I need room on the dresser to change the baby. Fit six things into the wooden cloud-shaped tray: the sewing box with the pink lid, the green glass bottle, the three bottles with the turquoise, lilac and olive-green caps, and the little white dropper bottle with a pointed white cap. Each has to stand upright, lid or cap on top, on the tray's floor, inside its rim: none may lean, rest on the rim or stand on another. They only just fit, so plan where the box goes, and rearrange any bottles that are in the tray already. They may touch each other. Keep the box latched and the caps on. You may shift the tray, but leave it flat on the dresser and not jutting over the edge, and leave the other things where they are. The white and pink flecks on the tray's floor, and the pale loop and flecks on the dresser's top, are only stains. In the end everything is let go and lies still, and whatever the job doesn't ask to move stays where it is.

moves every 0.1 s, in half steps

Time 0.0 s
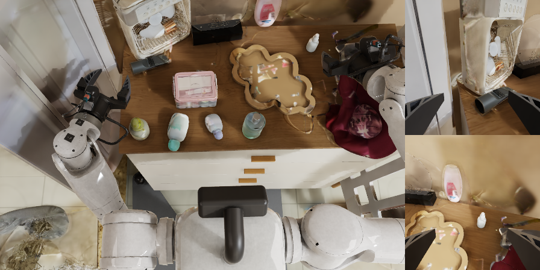C573 R588713368479559578596498527089e634698251 L435742367527525593596498473090e448770249

R501520524490500499500 L490500471
R502538546479500497500 L482500444
R496530541486500498500 L483504452
R498528541484500498460 L485506452
R503538548477502497460 L481502440
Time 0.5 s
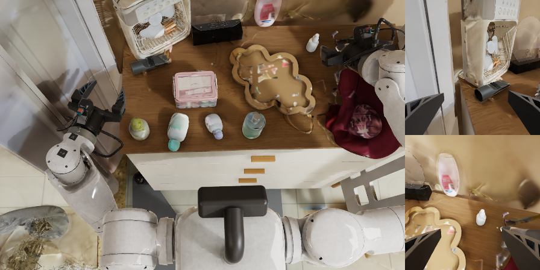C573 R588719375480567572596500526076e633700263 L432741358527525593596498473090e448770241

R506550560471502496467e476426574 L476506433
R511556567469502492485e465418584 L476506431
R516554568470504490495e455418585 L476506429
R513546561477504491500 L476506431
R505542552479502495500 L479506436
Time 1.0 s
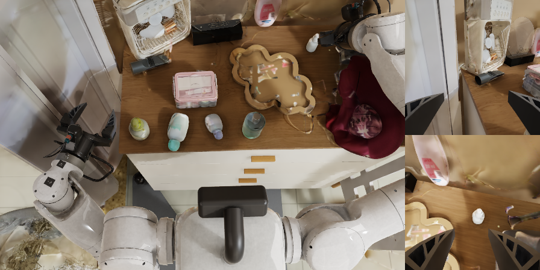C573 R589732391483583553597503525042e623683283 L426741339527525593596498472090e452767228

R506540544481502497500 L480506444
R507534535485502496500 L483504454
R506528529487500496500 L487504462
R505526522489500495500e459476536 L492502471e499484464
R504520516494502497500 L493502479e495484464
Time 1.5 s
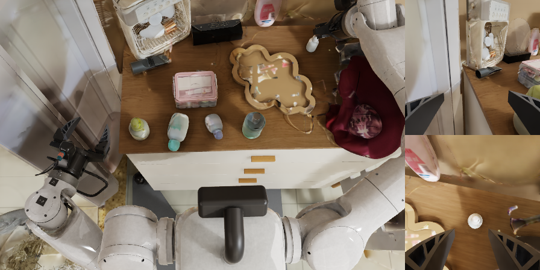C573 R589740399486589543597504524042e612676295 L423741329527525593596498473090e454765220

R504514512496502499500 L493506481
R501514510 L494504485
R503516508496500499500e474482516 L496502488
R501514506e470476516 L496502488
R505510507497500496500 L496502488e497488476
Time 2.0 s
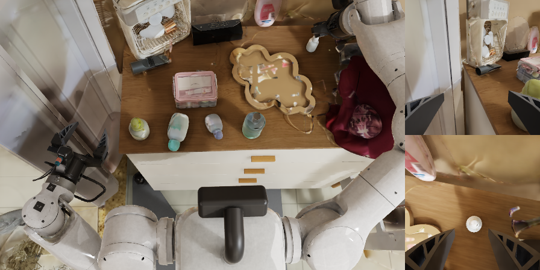C573 R589743401486590540597505524042e607673298 L422742326527525593596498473090e453763217

R503510508 L496502488e494486473
R503510506498500498500 L497506490
R502506502e483486506 L497504496
Re486486504
R504498499
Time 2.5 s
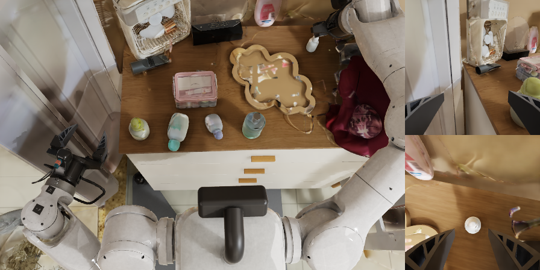C573 R590745402486591539597504524042e604672300 L421742325527525593596498473090e453762214

hold
hold
hold
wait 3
R498516502506500497500
R497534505514500496500
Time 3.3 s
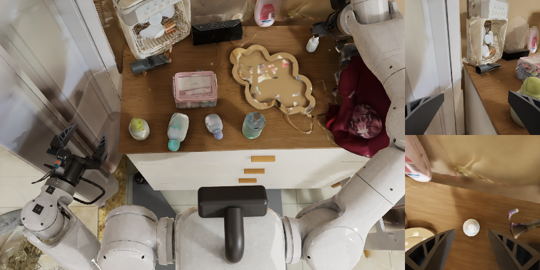C573 R590746403488590543597501524042e605672300 L421742325527525593596498473090e453762214

R494556503508500499500
R495564507
R497558508e483514521
R499542508e482506517
R503520504500500498460
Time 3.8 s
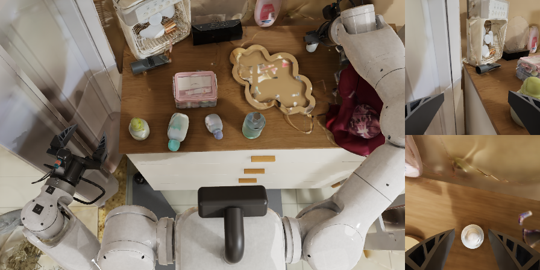C573 R589758404488589545597501524035e604675302 L421742325527525593596498473090e453762214

R502510500500500498460
R500502500500500500472
R500502498500500500482
R500502498498500500482
R500502500498500500482
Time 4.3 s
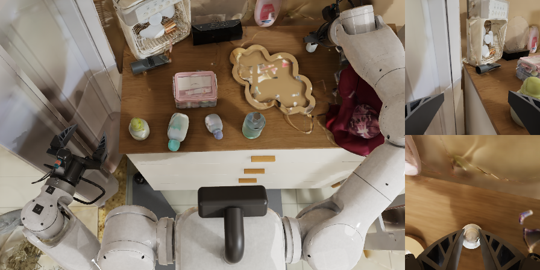C573 R589758404488589545597501524018e604675302 L421742325527525593596498473090e453762214

R481488497500490500490
R460472491500480500490
R440466490500472502490
R432472491502466500490
R457486494502478500490
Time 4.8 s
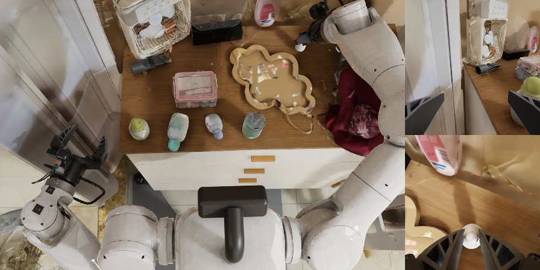C573 R578754402480589542591501542018e602672302 L421742325527525593596498473090e453762214

R454488492500480500490
R440486490500470500490
R453486495500478500490
R455486494502478500490
R440484492502470500490
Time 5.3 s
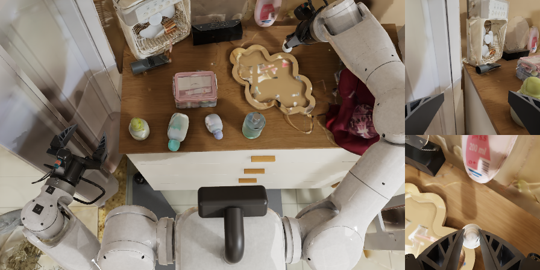C573 R565751400471589536578501562018e598670303 L421742325527525593596498473090e453762214

R455488494500480500490
R457486494500480500490
R442484492502470500490
R455488496502478500490
R455488494500480500490
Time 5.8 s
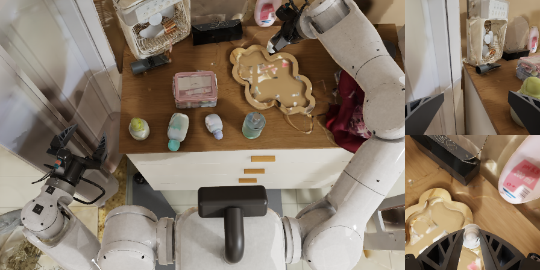C573 R553748397464588529564500577018e593669306 L421742325527525593596498473090e453762214

R442488490500470500490
R455492494500478500490
R457492496500480500490
R446492491502472500490
R454492492502480500490
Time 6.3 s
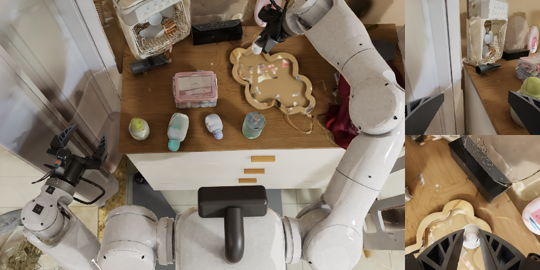C573 R541746395458588521546500589018e587668309 L421742325527525593596498473090e453762214

R463502495500484500490
R463508495500480500490
R459508494500480500490
R469506496500486500490
R480510499500492500490
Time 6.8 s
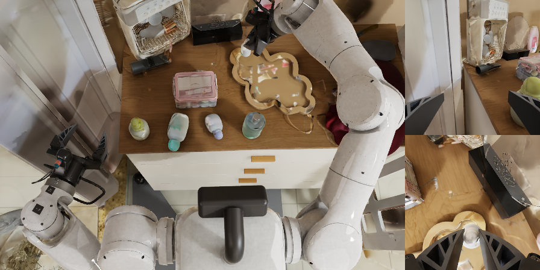C573 R532748394455588515531500595018e582670311 L421742325527525593596498473090e453762214

R488514498
R492514499500496500490
R492514499
R492514499
R492512499500496500490
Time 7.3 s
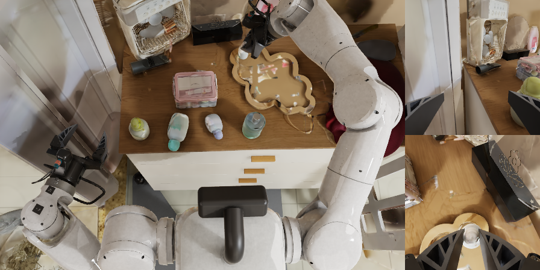C573 R531751393455588514530500596018e581672312 L421742325527525593596498473090e453762214

R492510499
R496504501
Re506506501
Re508506501
hold
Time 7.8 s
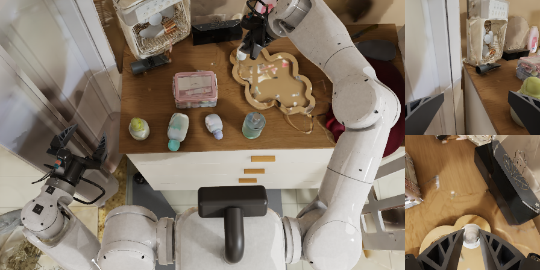C573 R530752393455588513528500596018e581674313 L421742325527525593596498473090e453762214

hold
hold
hold
R500514500
R500526498
R500526498
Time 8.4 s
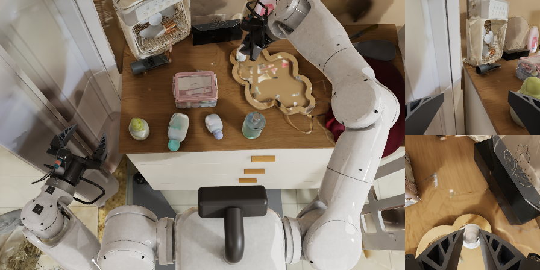C573 R530755393455588513528500596018e581675314 L421742325527525593596498473090e453762214

R500520498
R500514500
R500510500
R500504500500500500516
R500504500500500500516
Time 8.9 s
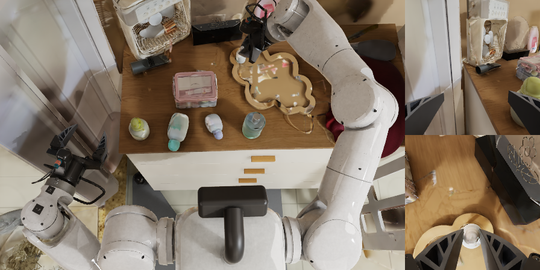C573 R530758393455588513528500596025e581676314 L421742325527525593596498473090e453762214

R500504500500500500513
hold
hold
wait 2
R500466498
R499432496
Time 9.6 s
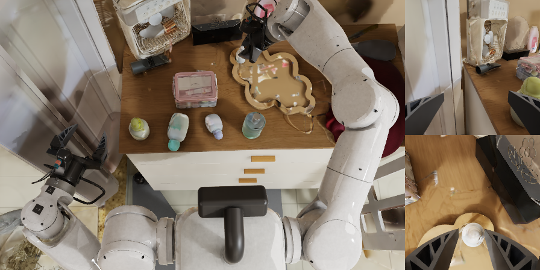C573 R530757393455588512528501596033e581675314 L421742325527525593596498473090e453762214

R486432476503490508540
R475456449504484516540
R481478448500486514540
R477496449500486514524
R471514439502482516511
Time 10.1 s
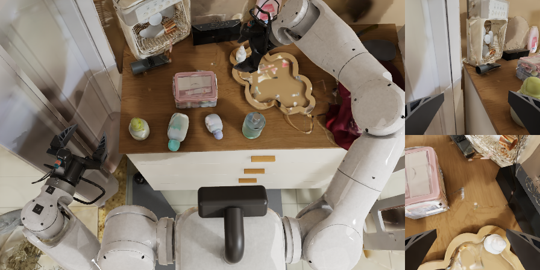C573 R524747382444582508516501599087e590670308 L421742325527525593596498473090e453762214

R473522435500482516500
R478518443500484514500
R479518450502486512500e533520489
R482516458501488510500e529520492
R485512466499492510500
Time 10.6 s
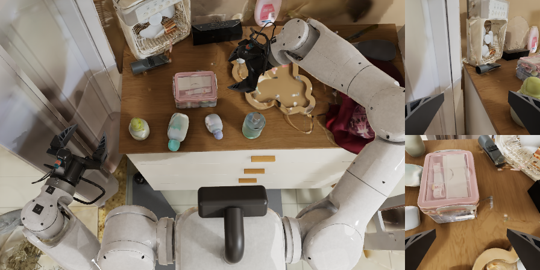C573 R519752370434575502503500600088e598673305 L421742325527525593596498473090e453762214

R488508473499494508500
R493508481499494504500
R494506485
R494506485500496502500
R494504485501496504500
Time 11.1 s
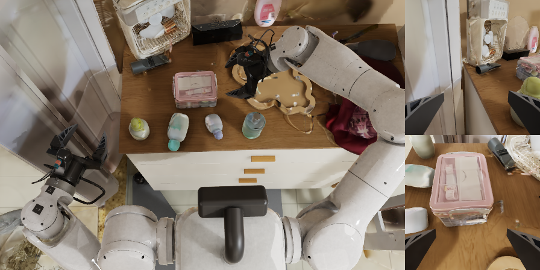C573 R517753365431573499499500600088e599674305 L421742325527525593596498473090e453762214

R494504485501496504500
R494506485501496504500
R494506485499496504500
R497504490
R497502494
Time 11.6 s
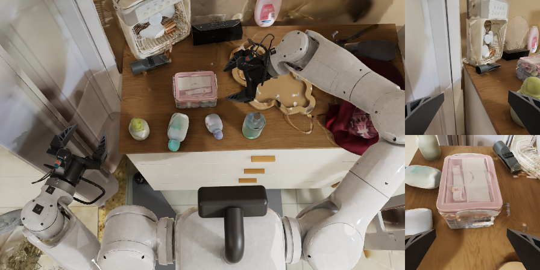C573 R516754363429571498497500600088e600675305 L421742325527525593596498473090e453762214

R497500496
R497500496
R499500496
R499500496
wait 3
R482514501500498500500
R466528501
R462536501
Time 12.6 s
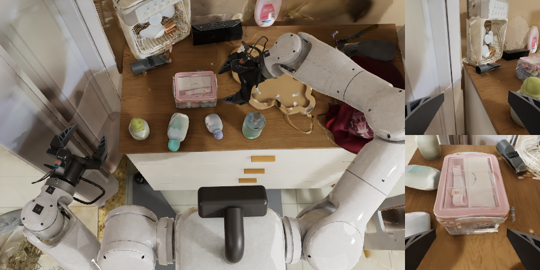C573 R512758362429570496495500600088e598677307 L421742325527525593596498473090e453762214

R466532501
R468532500
R468530500
R474526502
R476522501
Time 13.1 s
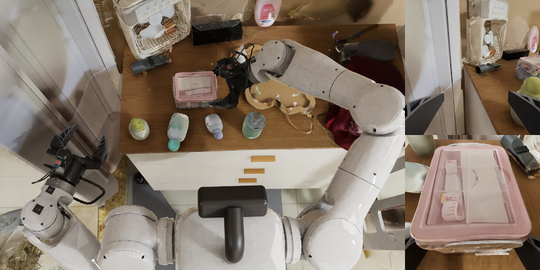C573 R505765362429571496495500600088e593680311 L421742325527525593596498473090e453762214

R486512502502498500460
R496504503502498500460
R501500504500500500460
R500502502500500500460
R500502502500500500460
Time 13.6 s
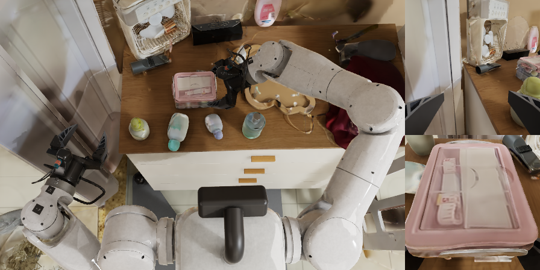C573 R503766362429570496494500600085e593680311 L421742325527525593596498473090e453762214

R504466501500502500490
R506432503500504498490
R521402507502516502490
R535398505502524502490e563464447
R553424505502532502490e573480441
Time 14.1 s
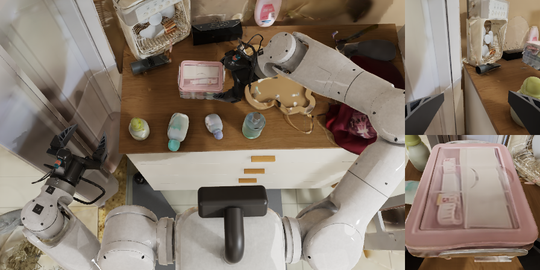C573 R509750363430572505508501600085e600674304 L421742325527525593596498473090e453762214

R555446504505534503490
R561470502500536502490
R563482501500536502490
R563486501500536502490
R563486501500536502490
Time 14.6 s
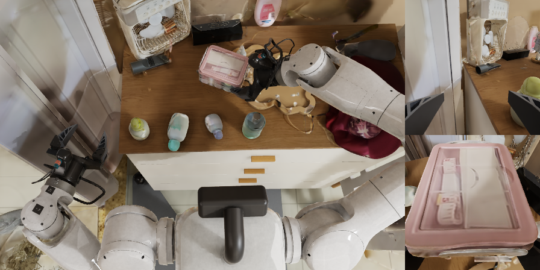C573 R525744364436571528540500592085e615674289 L421742325527525593596498473090e453762214

R561484502500536502490
R561484502500538502490
R561486502502536500490
R561486500502536500490e537538450
R561484502500536502490e534540453
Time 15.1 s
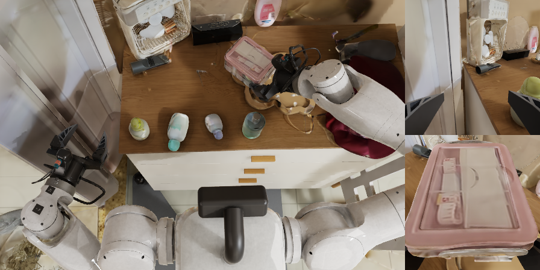C573 R542742365450572548569500572085e625680276 L421742325527525593596498473090e453762214

R557482502501536504490
R559486504502536502490
R559488502502536502490
R559512500502534502490
R555532500502532502490
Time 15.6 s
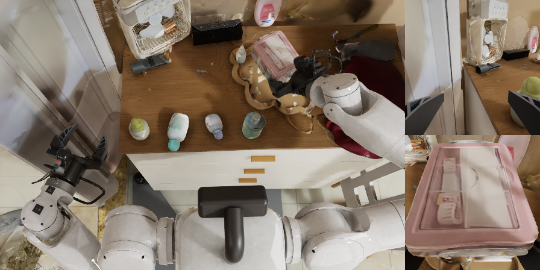C573 R558742366468571563589499546086e630688267 L421742325527525593596498473090e453762214

R534530499498522502490
R518536497498510500490
R512542500502506500490
R512550496500506500490
R508540499498506500490
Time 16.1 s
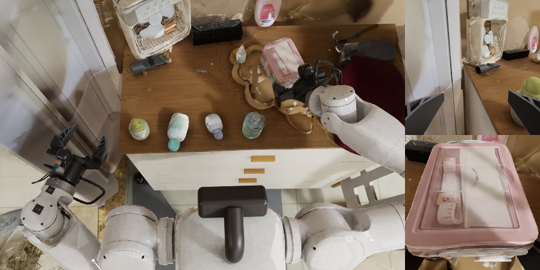C573 R563753365474571566593500537086e631691266 L421742325527525593596498473090e453762214

R506530499
R504516501500504500490
R504514501
R502514500
R500516500
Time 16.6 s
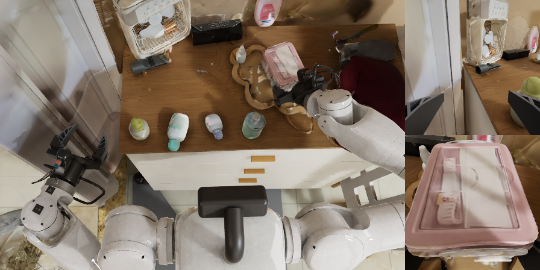C573 R564758365475571566594500535086e631692267 L421742325527525593596498473090e453762214

R498514500
R500514500
R502514502
R500508502
hold
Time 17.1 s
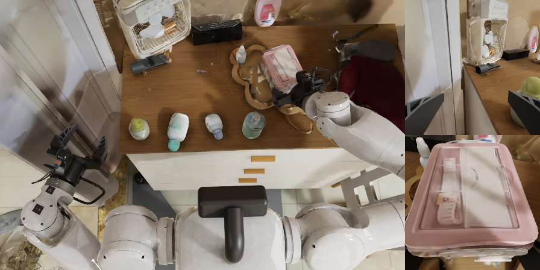C573 R564761365475571566594500535086e631692268 L421742325527525593596498473090e453762214

hold
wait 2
R502512502500498502490
R504526501
R506528499
R502522500
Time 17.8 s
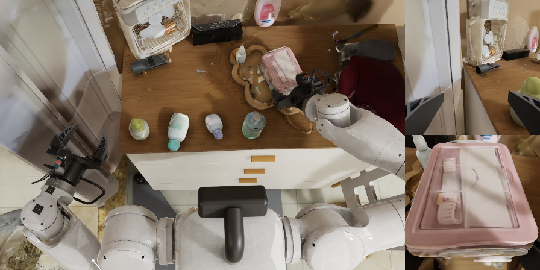C573 R564765366474571566593501536086e631692268 L421742325527525593596498473090e453762214

R498512500
R500508500
R500502500500498502514
R500502500500498502505
hold
